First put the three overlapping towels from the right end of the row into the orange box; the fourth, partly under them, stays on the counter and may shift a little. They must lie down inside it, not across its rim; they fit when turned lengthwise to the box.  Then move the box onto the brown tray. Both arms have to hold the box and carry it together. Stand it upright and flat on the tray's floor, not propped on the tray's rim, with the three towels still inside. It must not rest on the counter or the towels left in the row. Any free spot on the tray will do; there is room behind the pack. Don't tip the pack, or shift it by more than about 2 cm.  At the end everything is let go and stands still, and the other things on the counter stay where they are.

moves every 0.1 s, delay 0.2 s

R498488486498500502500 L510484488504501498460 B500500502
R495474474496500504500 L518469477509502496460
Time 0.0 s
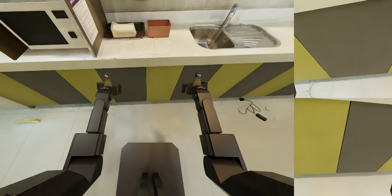C560 R576629353510551585599487496099e580608234 L441631353491553585599516500099e435608234

R494461466498499505500 L526459468512503495460
R495458467499499505500 L527459467512503495480
R497457467499500504500 L526456469513503495500
R498459467498500504500 L527456469513503494500
R497459467498499504500 L527457468512503494500
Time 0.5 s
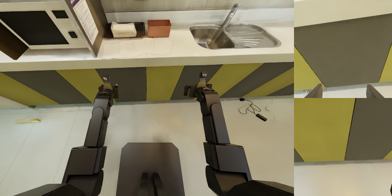C560 R573619339504560580600495498099e580609225 L449617342496541591599512498044e438609222

R497459467498500504500 L527457468512503494500
R498460466498500504500 L527456468513503495500
R497460466499500504500 L526457468512503495500
R497460466498500504500 L526459467511502495500
R496460466498499505500 L525457468512502495500
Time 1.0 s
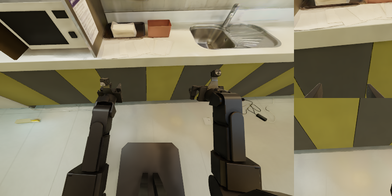C560 R570604322498568574600504500099e581608218 L461597328504521598600504495044e443609208

R499472481 L517473479507502496500e505496484
R503486493e509497498 L505489491503501498500e498498494
R502498498e508497499
L498502499
L498502499
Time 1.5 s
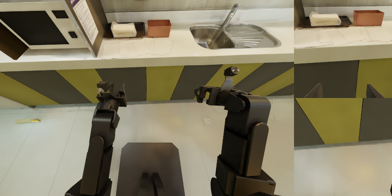C560 R570592312494569572600509500099e582608215 L469584318507509599600500493044e448607200

L498502499
L499502499
L499502499
hold
hold
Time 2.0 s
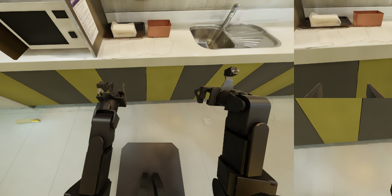C560 R570593312494570572600509500099e583607216 L469584318507508599600500493044e447607200

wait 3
B505500501
B510499501
B515499502
B519498503
B520498503
B521498503
B521498503
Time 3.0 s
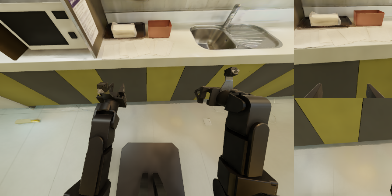C560 R568591310494570572600509500099e582606214 L467583316507509599600500493044e446605198

B521498502
B521498502
B521497503
B521497503
B521497503
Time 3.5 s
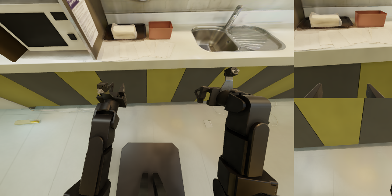C560 R567593311494570572600509500099e581608214 L467585316507509599600500493044e445608198

B521497503
B521498503
B520498503
B520498503
B520498503
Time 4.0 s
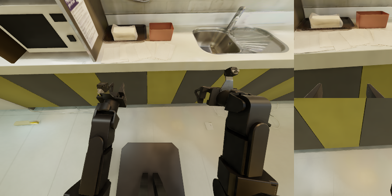C560 R569590312494570572600509500099e582605216 L468582319508509599600500492044e446605200

B521497502
B521497502
B521497503
B521497503
B521498503
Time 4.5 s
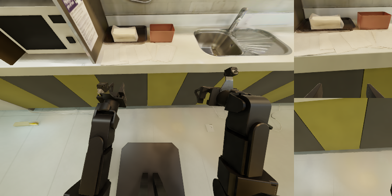C560 R569592311494570572600509500099e583607215 L469584317507509599600500493044e447607198

B521498503
B521498503
B521498503
B521497502
B521497502
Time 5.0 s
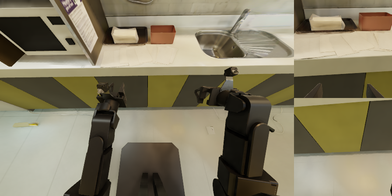C560 R568591311494570572600509500099e582605215 L467582317507509599600500493044e446605198

B521497503
B521497503
B521498503
B520498503
B520498503
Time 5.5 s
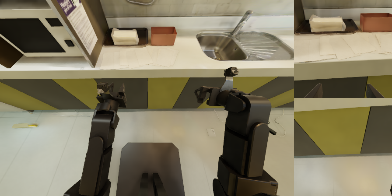C560 R566590313493570572600509501099e580605216 L465582318507509599600500493044e444604200

B520498502
B521497502
B521497503
B521497503
B521497503
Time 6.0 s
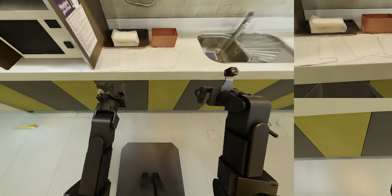C560 R567594309494570572600509500099e581609213 L467585315508509599600500492044e445608197

B521498503
B521498503
B521498503
B521497502
B521497502
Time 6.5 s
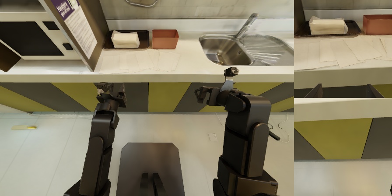C560 R570593310494570572600509499099e583608213 L469585316508509599600500492044e447608198

B521497503
B521497503
B520498503
B520498503
B520498503
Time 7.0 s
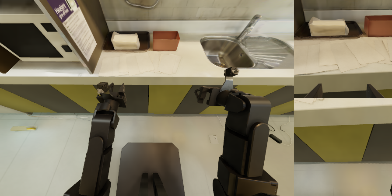C560 R567591311495570572600509499099e579606214 L466583318509509599600500491044e443605200

B521498503
B521497502
B521497502
B521497503
B521497503
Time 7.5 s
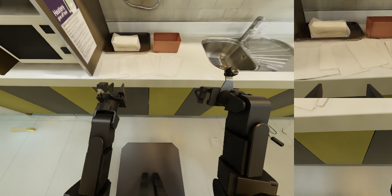C560 R568589316494570572600509500099e581604219 L467581322508509599600500492044e445604203

B521498503
B521498503
B521498503
B521498503
B521497502
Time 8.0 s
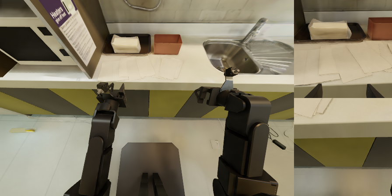C560 R568590312494570572600509500099e581605215 L468582318508509599600500492044e445605200

B521497502
B520497503
B520497503
B520498503
B521498503
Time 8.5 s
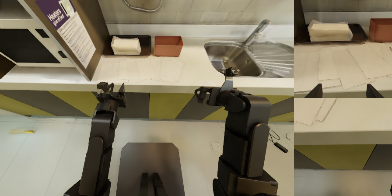C560 R564593311494570572600509501099e579608214 L464585316507509599600500493044e442608198

B521498502
B521498502
B521498503
B521498503
B521498503
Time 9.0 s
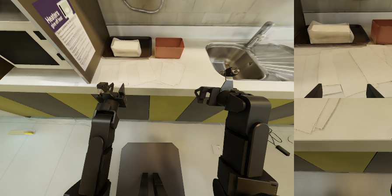C560 R568592312495570572600509499099e581607216 L467583319508509599600500492044e444606201

B521498503
B521497503
B521497503
B521497503
B521498503
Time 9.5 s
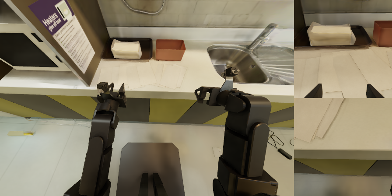C560 R567595310494570572600509500099e580609214 L466586317508509599600500492044e444609198

B520498502
B520498502
B520498503
B521498503
B521498503
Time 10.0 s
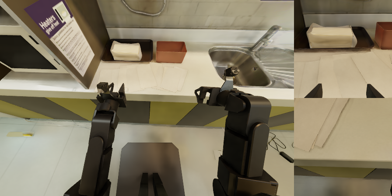C560 R568591312493570572600509501099e582606215 L467583317507509599600500493044e446605199

B521498503
B521498503
B521498502
B521498502
B521498503
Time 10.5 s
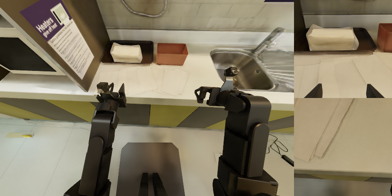C560 R568592310494570572600509500099e581607214 L467583316508509599600500492044e445606198

B521498503
B521498503
B521498503
B521498503
B521498503
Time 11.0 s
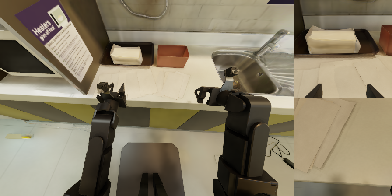C560 R566590310494570572600509500099e580605213 L466582316507509599600500493044e444604198

B521498503
B520498502
B520499502
B520499503
B521499503
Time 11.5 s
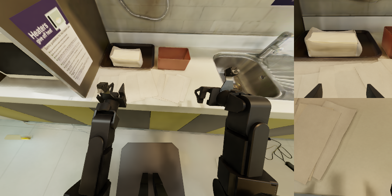C561 R568591311494570572600509500099e582606215 L467583317507509599600500493044e445606199

B521499503
B521499503
B521499503
B521499503
B521499503
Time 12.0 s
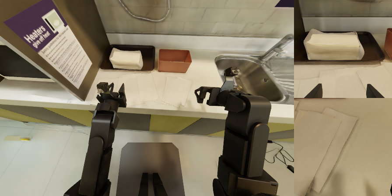C560 R569593313496570572600509498099e580608216 L469585322510509599599500490044e444607204

B521499502
B521499502
B521499502
B521499503
B521499503
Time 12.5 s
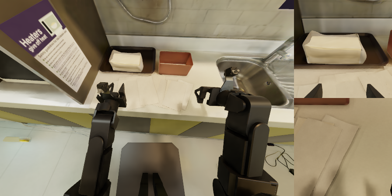C560 R574590312494570572600509499099e587605216 L474582319508509599600500492044e451605201

B521499503
B521499503
B521499503
B521499503
B521498502
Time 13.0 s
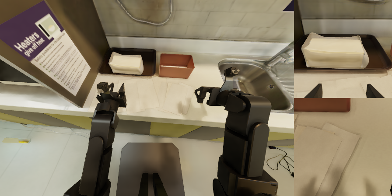C560 R567590313494570572600509500099e581604216 L467581319508509599600500492044e444604201

B521498503
B521499503
B521499503
B521499503
B521499502
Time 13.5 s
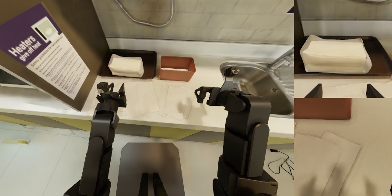C560 R571591309494570572600509500099e585606212 L470582314507509599600500493044e448605196

B521499503
B516499502
B511500501
B506500501
hold
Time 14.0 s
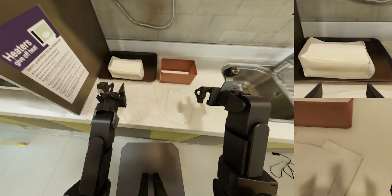C559 R570593311493570572600509501099e584608214 L469584317507509599600500493044e448607198

hold
hold
R496513496499507499500
R491527492497513498500
R479532488495509502500
R479535489494509502500
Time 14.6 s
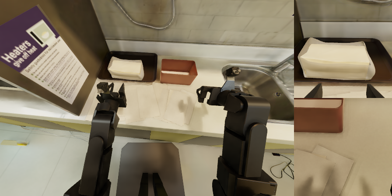C559 R571595310504568573599504491099e579608212 L469584316507509599600500493044e448607197

R485534490496513500500
R482533489495510502500
R480536489494509503500e480498486
R489531493496510499500e493498492
R488530493495505499500
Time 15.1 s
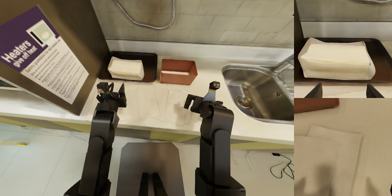C559 R565608306516572568596504472099e562609204 L469584316507509599600500493044e448607197

R491527494496502500500
R494522495e509498495
R493521495e515498497
R495514497498498500500
R499512497
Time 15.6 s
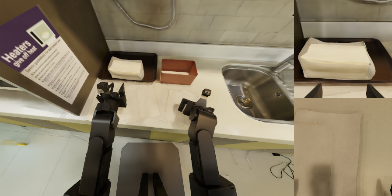C559 R562619304522573564593503465099e562609202 L469584316507509599600500493044e448607197

R498511498
R498513497e513499500
R499513496e516498500
R499512498499497498500
R498513497
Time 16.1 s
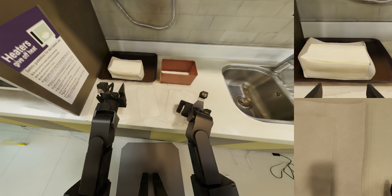C559 R562622304522574564593503464099e565609202 L469584316507509599600500493044e448607197

R498513496497500500500
R498512495496500501500
R498511495496500500500
R498510495496500500500
R498511495496499500500
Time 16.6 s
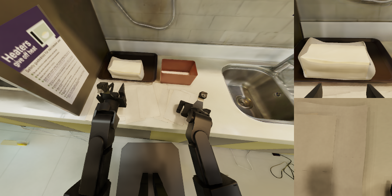C559 R562622305522572566593503465099e568608202 L469584316507509599600500493044e448607197

R497511496496499500500e503499499
R498510496497500500500
R498509496497499500500
R499509496497499500500
R499509496497499500500
R499509496497499500500
R499509496497499500500
R499509496497499500500
R499509496497499500500
R499509496497499500500
R499509496497499500500
R499509496497499500500
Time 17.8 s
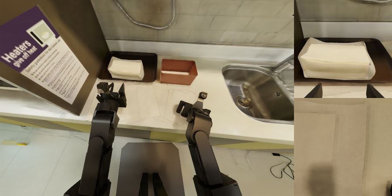C559 R562623305522572566593504464099e569608202 L469584316507509599600500493044e448607197

R499509496497500500460
R499509496497500500460
R500510496497500499460
R503510496497501499460
R499511496496499500460
R497511496496499500462
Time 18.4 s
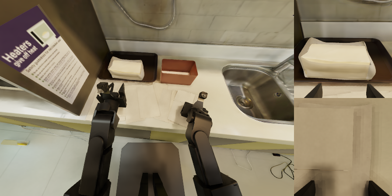C559 R562622305523572566593503464046e569608202 L469584316507509599600500493044e448607197

R495512496496498501474
R495511496496499501479
R495511496496499501480
R494511496496498501481
R494511496496498500483
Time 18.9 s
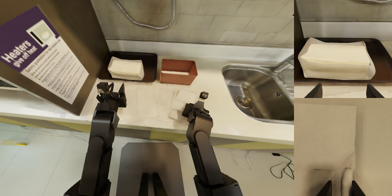C559 R563622305524572566593503463018e569608202 L469584316507509599600500493044e448607197

R493511496496498501487
R493510496497498501492
R494510497497499501492
R493510496497499501492
R493490497499492500492
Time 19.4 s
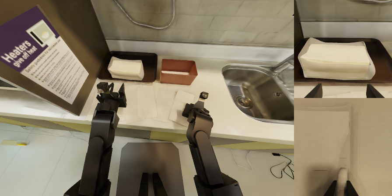C559 R563622305524572565593502463009e571608202 L469584316507509599600500493044e448607197

R494471497502485498492
R497453498506483498492
R502439501511485498492
R500434505512486498492
R499435506511486498492
